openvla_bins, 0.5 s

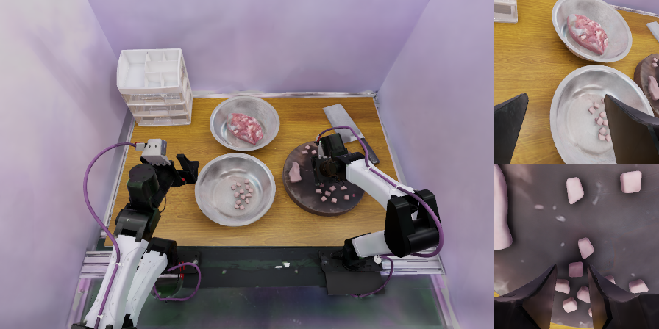R 273 58 1005, -6 9 99, 99 -14 7, 33. L -196 -6 830, 24 -69 68, 94 -1 -34, 86. Camera 965, 0 -50 -87

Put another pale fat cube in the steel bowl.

128 128 128 128 128 128 99 128 128 128 128 128 128 255
